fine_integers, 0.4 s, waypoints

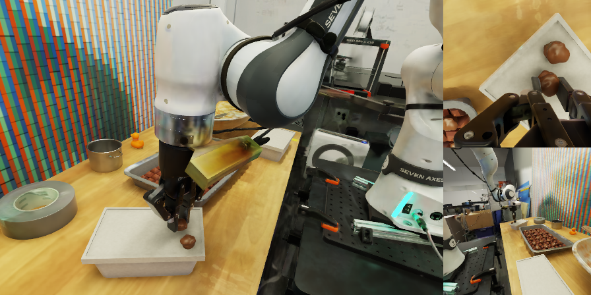R 411 379 88, 2 1 -100, 21 98 2, 20. Camera 213 680 414, 35 -83 -43, -90 -43 9
41066,37890,8795,3308,31042,266,2030

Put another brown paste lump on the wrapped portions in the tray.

40165,37209,10771,3325,31277,-46,1995
